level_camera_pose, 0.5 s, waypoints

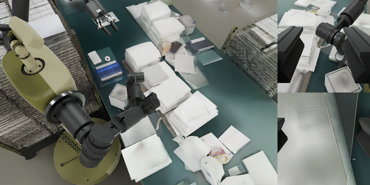R -43 1206 518, 5 91 -42, -13 42 90, 66. L -152 697 843, 62 43 -66, -73 -1 -69, 40. Camera 1235, 0 85 52, 100 0 0
R489802379505591458487542590066 L462674461562543434427499431040

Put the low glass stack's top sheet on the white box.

R489801380505591459487541590000 L462674461562543434427499432043
